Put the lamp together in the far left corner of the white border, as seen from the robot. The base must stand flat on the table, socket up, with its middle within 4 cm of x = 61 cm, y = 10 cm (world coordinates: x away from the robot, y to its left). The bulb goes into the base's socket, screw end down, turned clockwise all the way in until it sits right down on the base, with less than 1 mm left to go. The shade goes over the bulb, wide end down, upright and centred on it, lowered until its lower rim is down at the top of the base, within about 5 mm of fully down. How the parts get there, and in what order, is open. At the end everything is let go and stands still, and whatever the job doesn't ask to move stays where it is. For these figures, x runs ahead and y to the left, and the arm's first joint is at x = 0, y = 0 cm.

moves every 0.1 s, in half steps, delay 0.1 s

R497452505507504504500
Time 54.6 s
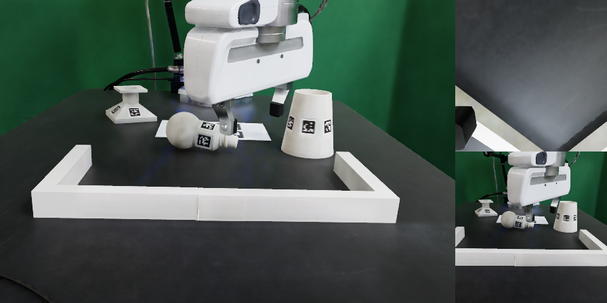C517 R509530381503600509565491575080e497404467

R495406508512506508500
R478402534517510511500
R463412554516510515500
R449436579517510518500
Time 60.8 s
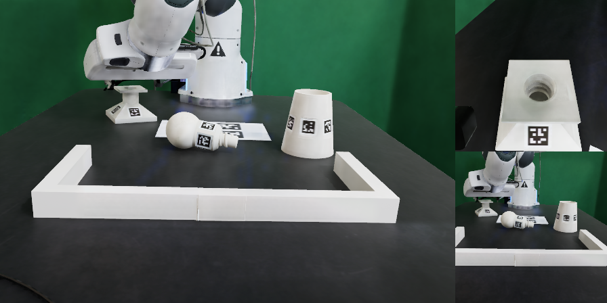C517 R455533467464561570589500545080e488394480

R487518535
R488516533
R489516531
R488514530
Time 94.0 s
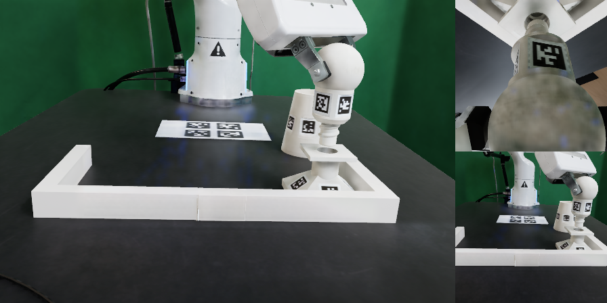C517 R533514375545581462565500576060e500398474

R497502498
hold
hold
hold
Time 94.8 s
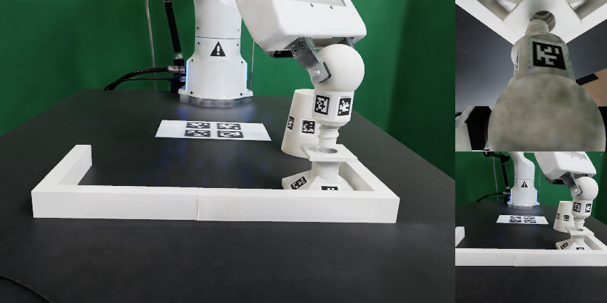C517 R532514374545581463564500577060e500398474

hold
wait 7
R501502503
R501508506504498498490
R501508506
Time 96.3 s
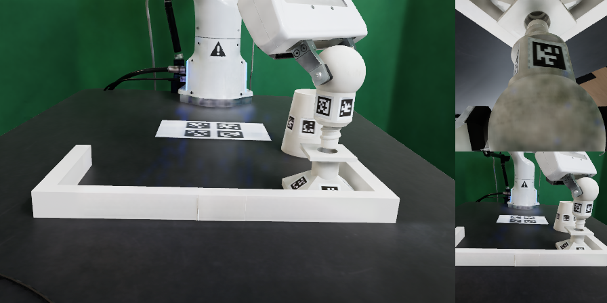C517 R533515375546581464564498577060e500398474

R497504501
R497504501
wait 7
R503508499
R502512497
R502512497
R502514497
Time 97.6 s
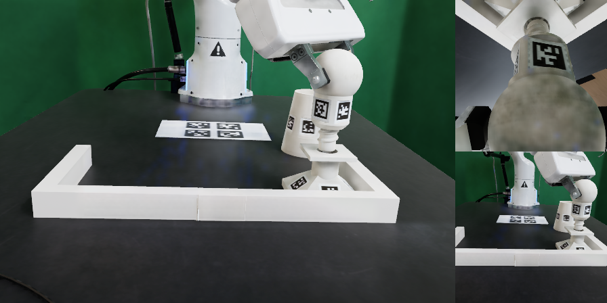C517 R532516376546582465564497577060e500399473

R502516494
R503514492
R502514489
R503516488
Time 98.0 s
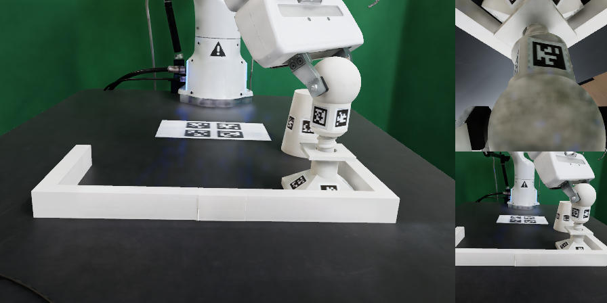C517 R532518376546582466564496577060e500399472

R501514487494500501490
R503516485493502500490
R503518485493502500490
R503514485493502500490
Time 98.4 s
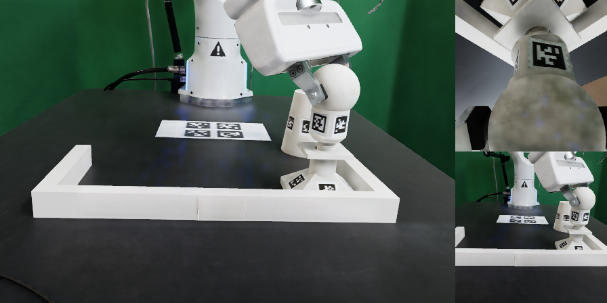C517 R532521376546582467563496578060e500400471

R504514483494502498490
R500500500500500500490
R500500500
hold
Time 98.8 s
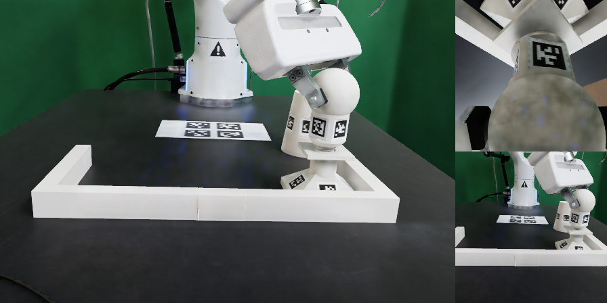C517 R532521376546582466563496578060e500401470

hold
R500500500500500500521
R500500500500500500521
R500500500500500500517
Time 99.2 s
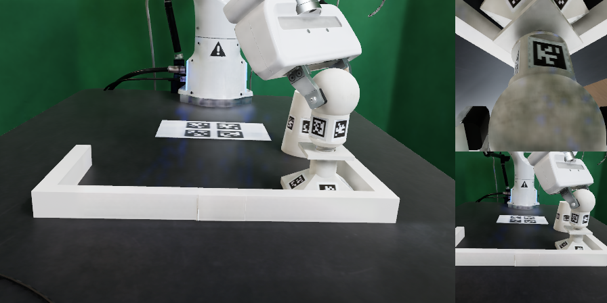C517 R532521376546582467563496578077e500401470

hold
hold
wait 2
R494488506506496513500
R489474510512490526500
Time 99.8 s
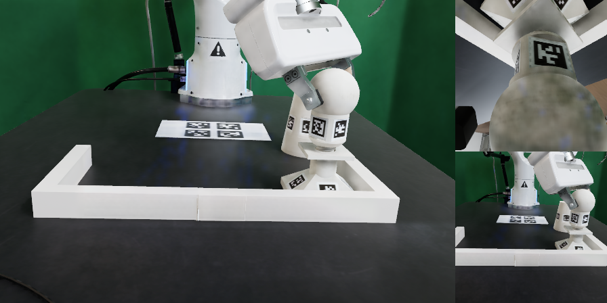C517 R532521376546583467562497578079e500401470

R490470512515488536500
R497464515517486540500
R504458519517484540500
R505458518518482538500
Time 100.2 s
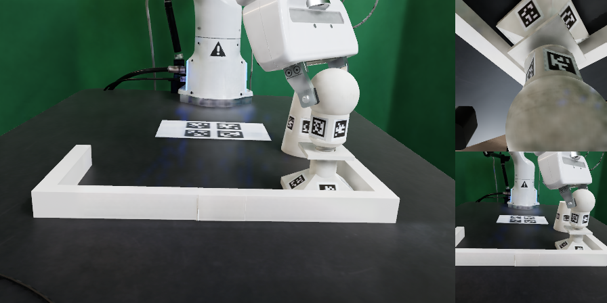C517 R530521376532592479556500583079e504400472

R506458513518482538500
R504460505519482536500
R507460497521482535500
R507462493521482535500
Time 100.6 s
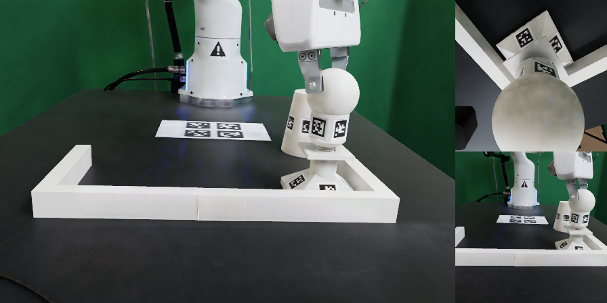C517 R530517379512599493548501588079e509398475

R509468489514486523500
R511478486506492513500
R510488485501496506500
R509494487
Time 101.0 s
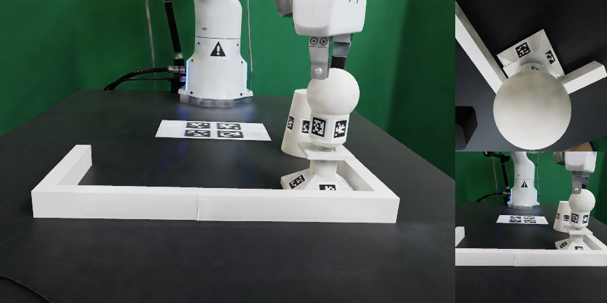C517 R530514379501600501542499591079e512398476

R509494487
R511494486
R511494486
R508498491
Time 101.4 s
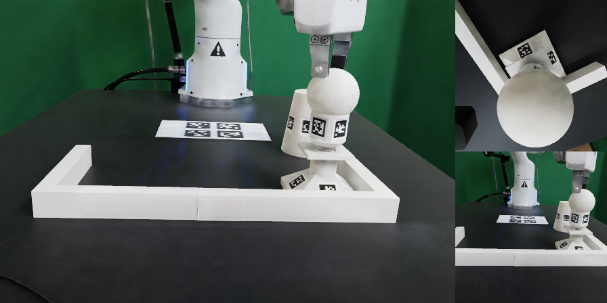C517 R531513378500600501542499591079e512399476

R506500494
hold
hold
hold
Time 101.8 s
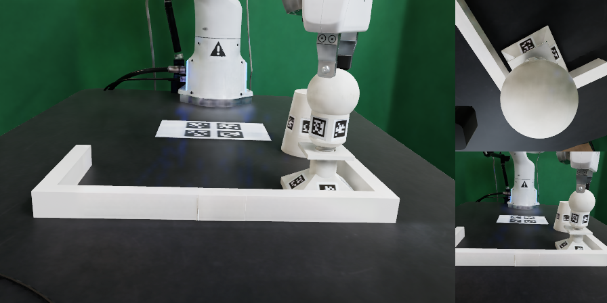C517 R532513377499600501541500591079e513399476

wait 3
R501498503499458497500
R501498503499416497500
R499498502499382497500
R497498501498368499500
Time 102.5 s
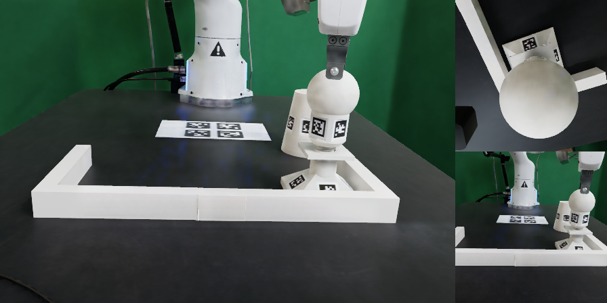C517 R532513377499600501519499598079e513399475

R496494500498364499500
R496492500498360499500
R497492501498360499500
R497492501498358499500
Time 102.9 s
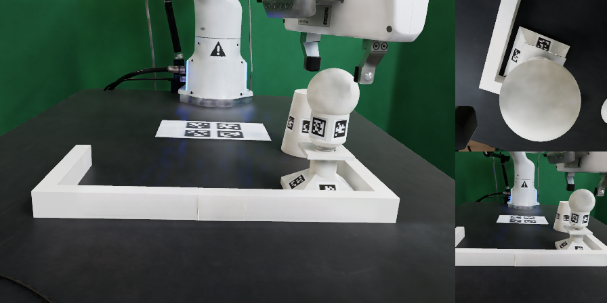C517 R532514377499600501451498587079e509399474

R499490502498358499500
R499490502498358499500
R498490503498358499500
R498490503498358499500
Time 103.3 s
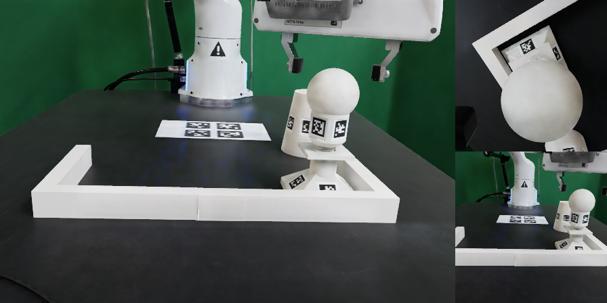C517 R532514377499600501403499524079e505399473

R498492503498358499500
R498492503498358499500
R500506504500392500500
R500518504503428499500
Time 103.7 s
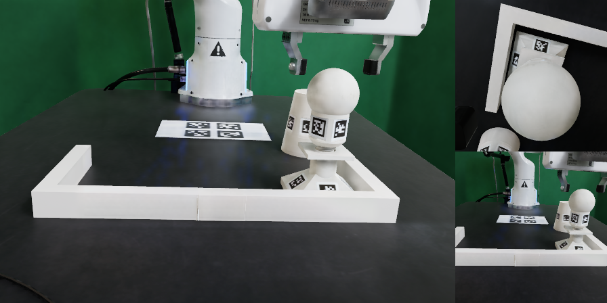C517 R532513377500600500407500463079e502400472

R502528504503456499500
R503526502503472499500
R503524499500480500500
R503520495498484499500e476514482
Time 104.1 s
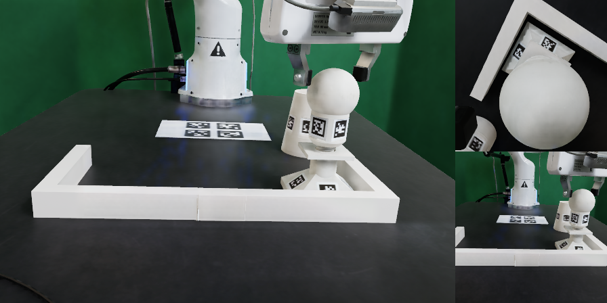C517 R532517378499600502417501444079e501401471

R502518494498484499500e471514482
R502518494498486496500
R502520494498488496500
R503516492498488496500
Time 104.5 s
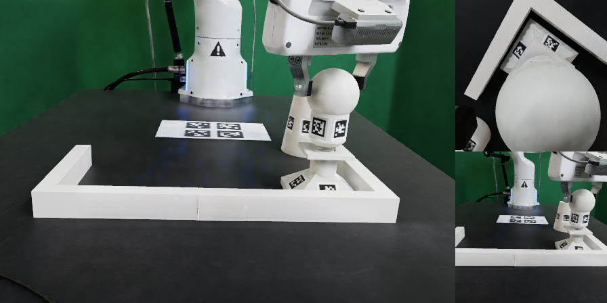C517 R531520378499600503420501440079e499402469

R507510493497488498500
R507504493497490498500
R507502493497492498500e483504494
R506500494495492497500e482504495
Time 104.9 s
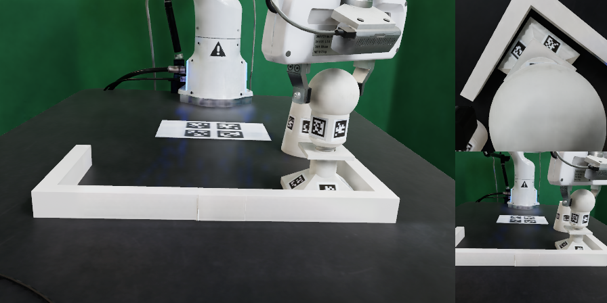C517 R531521378498600503421501438079e498403468

R503500495498494496500
R503502495
R502502497
hold
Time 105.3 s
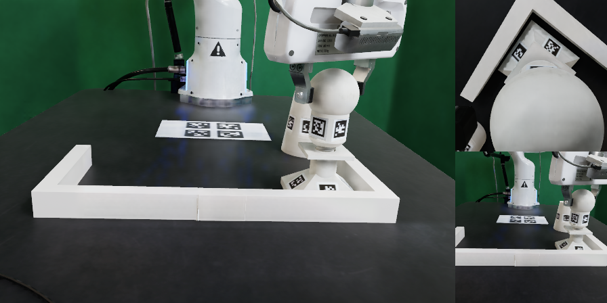C517 R532521377499600503423501437079e496403467

hold
hold
hold
hold
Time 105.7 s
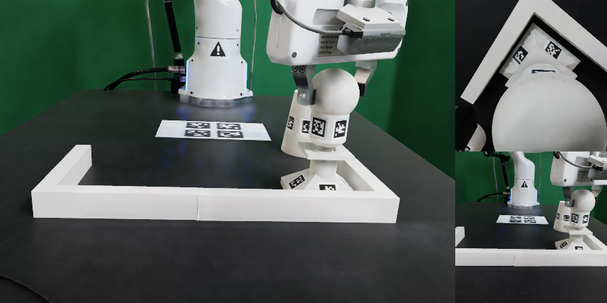C517 R532521377500600502423501436079e496404467

hold
R497500501500500500460
R497502501500500500460
R497502501500500500460
R499502502500500500460
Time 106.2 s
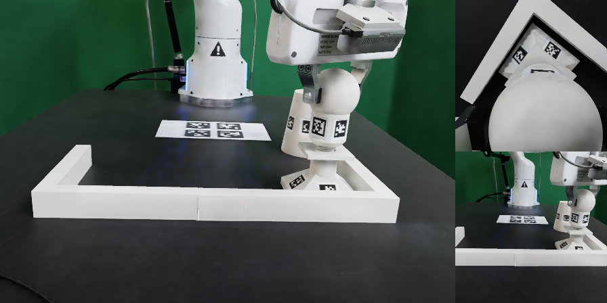C517 R532521377500600502423501436059e496404467

R499502502500500500460
R499502502500500500460
R496510502497500501490
R495512504494500498490
R495514504496546500490
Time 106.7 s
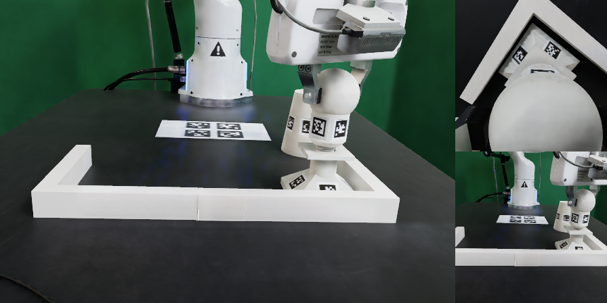C517 R532521377500600501423501436059e496404467

R496514507497594501490
R496512509500632500490
R500512512502648501490
R499512513503656499490
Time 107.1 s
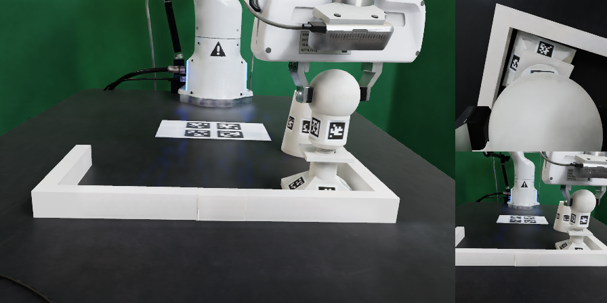C517 R532521375500600498403500475059e498404467

R500514514503658499490
R502508516504660498490
R502506516502660497490
R505502515502660497490
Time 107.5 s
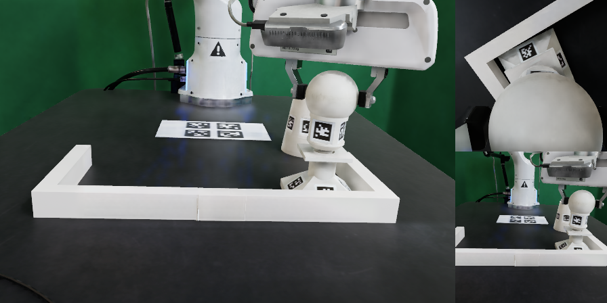C517 R531521375499600499415500552059e503403468

R506500513502660497490e530494512
R507500512502660497490e528494511
R507500512500662496490
R506502509500662496490
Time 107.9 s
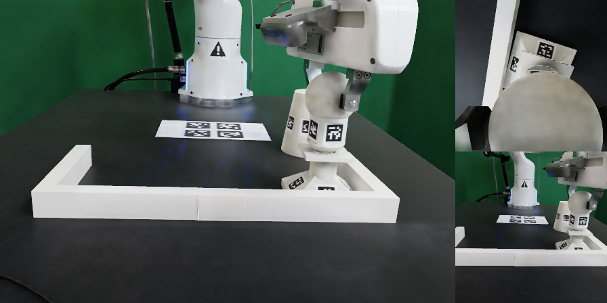C517 R531522375498600500480500598059e507403469

R506504509500662496490
R507504507500660496490
R507508507499660497490
R506506506499660497490
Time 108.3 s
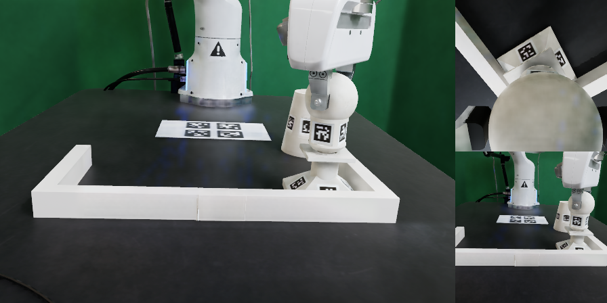C517 R531522376499600500558500581059e511403470

R504510505499660497490
R502512504499660497490
R502510504501660498490
R502512504501660498490
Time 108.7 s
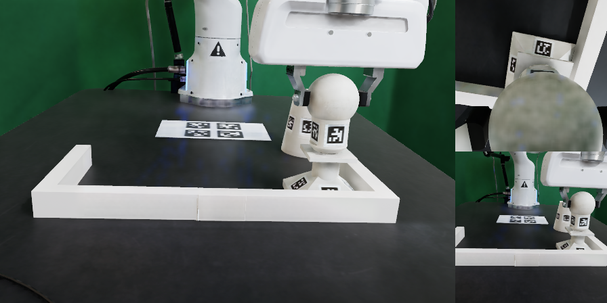C517 R531522376500600500599500513059e516404471

R501514506502662497490
R501514506502662497490
R501512506502660497490
R506512506504660498490
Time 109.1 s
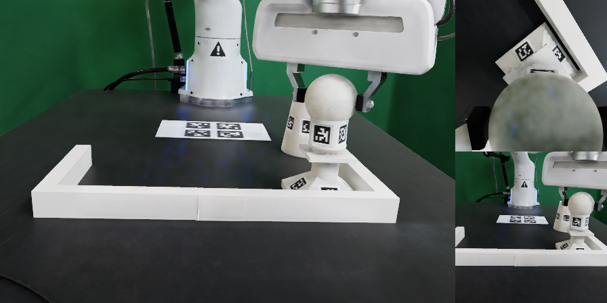C517 R531522376501600499570499429060e522405473

R507510504503660499490
R507512504503660499490
R509514504504660498490e550520508
R508514503504614498490e537518505
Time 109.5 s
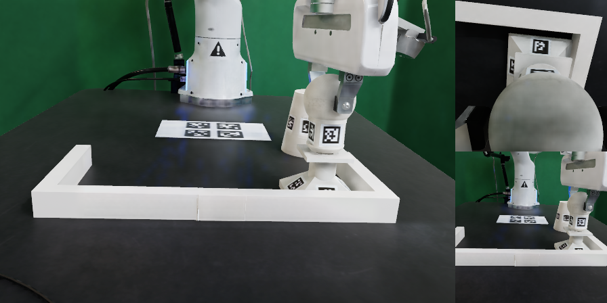C517 R531522376500600499506499400060e526406474

R508514503503568499490
R507514504501532498490
R507512504501518498490
R500500500500500500490
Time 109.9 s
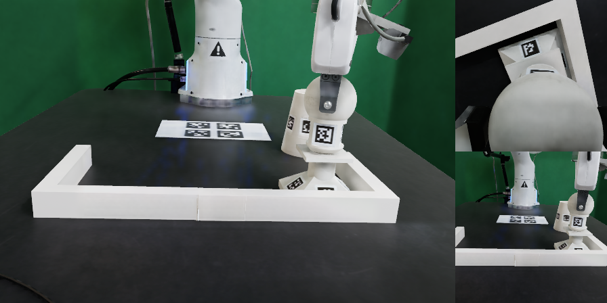C517 R531523376500600499473499404059e528407474

hold
hold
hold
hold
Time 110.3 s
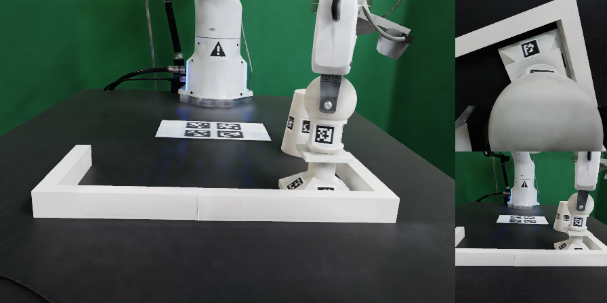C517 R531523376500600499474499404059e528407474

Re498500499
Re497498498
hold
hold
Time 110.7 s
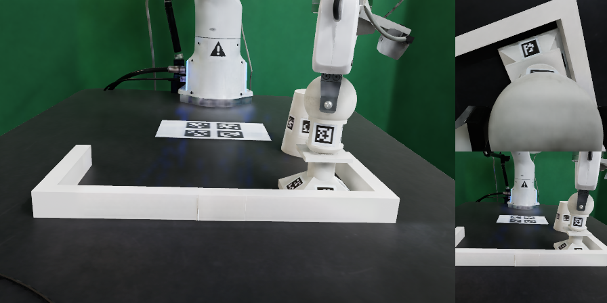C517 R531522376499600498474498403059e529407475

R500500500501504498522
R500500500501504498522
R500500500501504498517
R506496499
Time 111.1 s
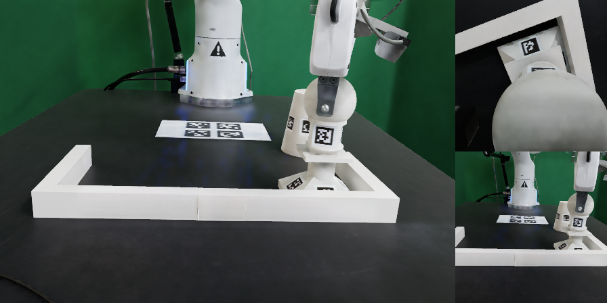C517 R530523376499600499474499404078e529407474

R508492498
R508488498
R507488497
R503460499499488497500
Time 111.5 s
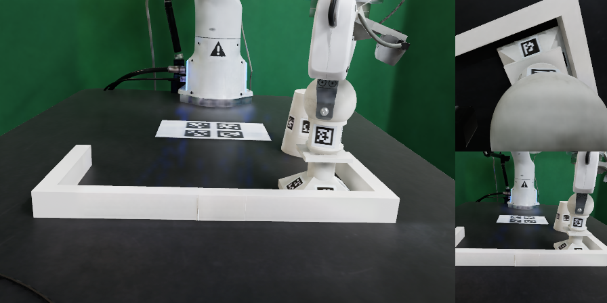C517 R531524375499600499472499404079e528407474

R500432500502476497500
R498436503504432498500
R491448506503396499500
R489468510501370498500
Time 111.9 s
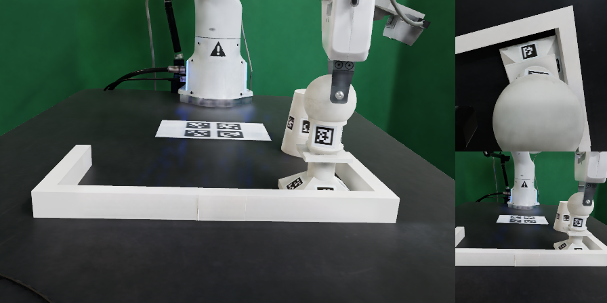C517 R532518374501600499490499401079e527406475

R490486512500360500500
R491494513501356503500
R494494513498354503500
R497492512498354503500
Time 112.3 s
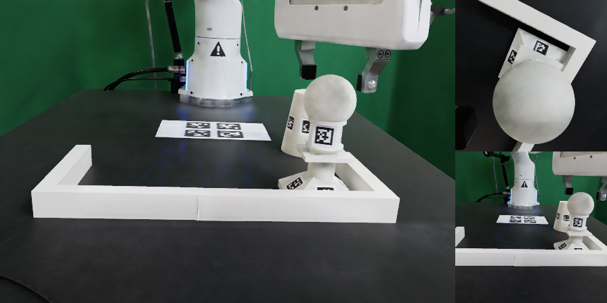C517 R531516374502600501556499417079e521403474

R495490511496354502500
R495490511496354502500
R494492510497354501500
R494492510497352501500
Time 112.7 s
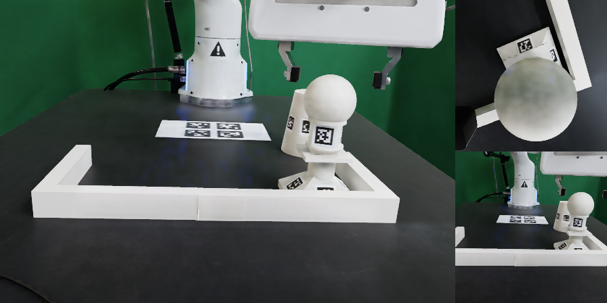C517 R531516374502600502599498486079e517403473

R494494510494352501500
R496494509494352501500
R495494511494352501500
R497506512496388502500
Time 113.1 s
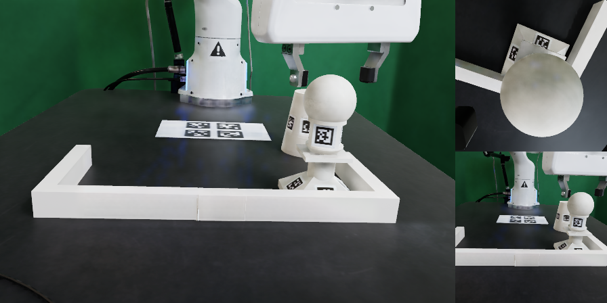C517 R531516374502600502586497550079e513402472

R496516514496426502500
R496524514497454505500
R496522514497470505500
R495526511497478505500
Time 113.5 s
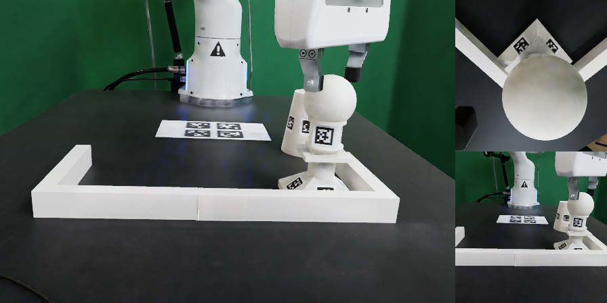C517 R531517374502600502562497578079e511402471

R495528508498482503500
R493532507498482503500
R493536507498482503500
R494538506498484503500
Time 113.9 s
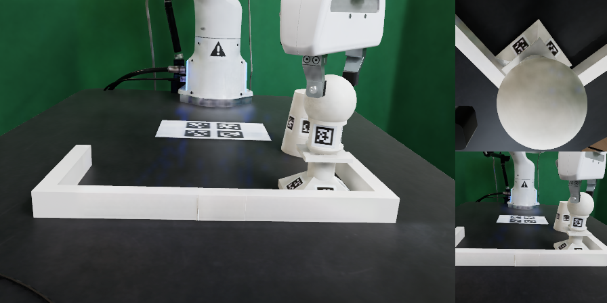C517 R531518374502600502558497582079e511402471

R496532507498486503500
R496526507498488503500
R496520507498490503500
R496516507498490503500
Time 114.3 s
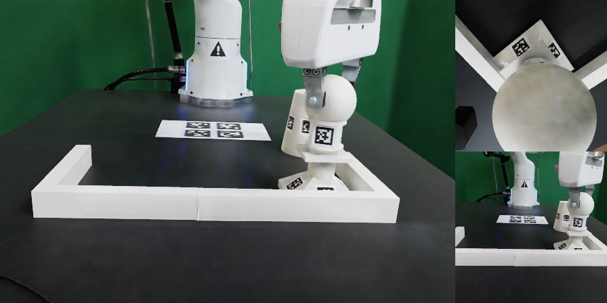C517 R531521375502600502555497583079e511404470

R494514506497490505500
R494514506497492505500
R496514507498494503500
R497510505
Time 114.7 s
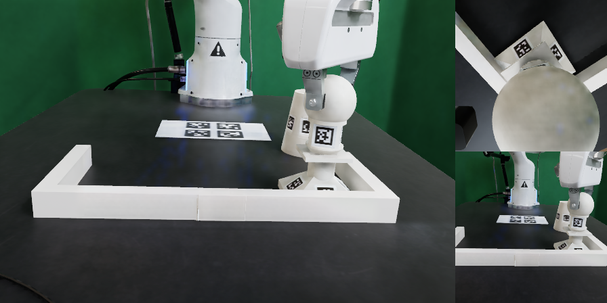C517 R531522375501600501553498585079e511404469

R499506502
hold
hold
hold
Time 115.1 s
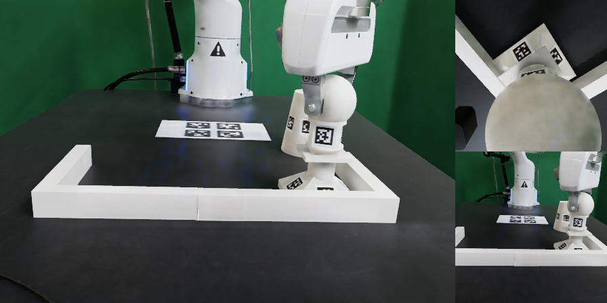C517 R530523375500600501552499585079e511404469

R500498500500500500460
R500500500500500500460
R500500500500500500460
R500500500500500500460
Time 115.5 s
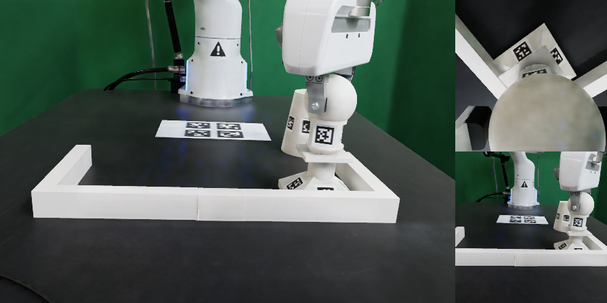C517 R530523375500600501552499585060e511404469

R500500500500500500460
R500500500500500500460
R499508497
R499510497
R499512497500546500490
R499514497500594500490
